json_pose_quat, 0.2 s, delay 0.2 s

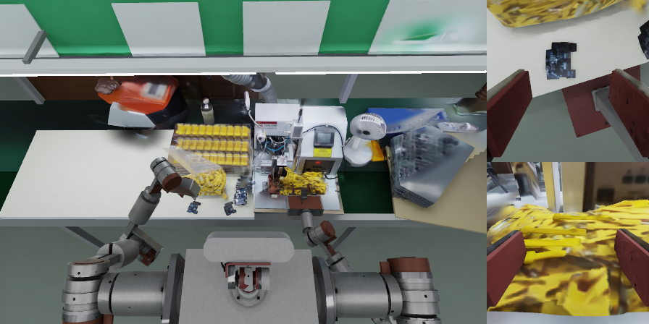R 516 -242 46, 93 0 -36, -1 -100 -1, 66. L 435 261 128, 5 -16 -99, -26 -96 14, 54. Camera -91 -1 1302, 51 2 -86, 1 -100 -2
{"right": {"position": [0.516, -0.242, 0.046], "rotation": [0.002, -0.825, 0.007, -0.565], "gripper": 0.066}, "left": {"position": [0.435, 0.261, 0.128], "rotation": [0.076, 0.988, -0.128, 0.037], "gripper": 0.054}}

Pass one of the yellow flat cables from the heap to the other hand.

{"right": {"position": [0.485, -0.232, 0.068], "rotation": [0.003, -0.826, 0.007, -0.564], "gripper": 0.058}, "left": {"position": [0.434, 0.262, 0.126], "rotation": [0.075, 0.988, -0.128, 0.038], "gripper": 0.053}}
